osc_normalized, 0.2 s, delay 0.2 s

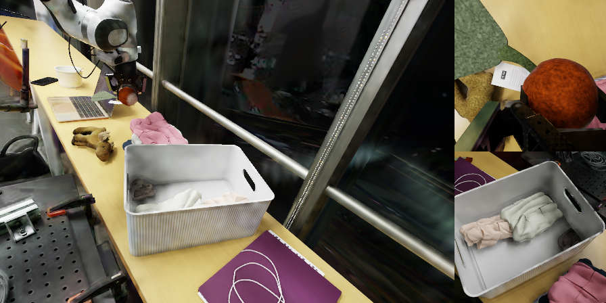R 556 495 202, 13 22 -97, 96 -25 7, 64. Camera 292 -411 548, 60 63 -49, 78 -58 21

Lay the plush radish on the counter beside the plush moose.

[0.037, 0.028, -0.122, 0.003, -0.005, 0.001, 0.44]
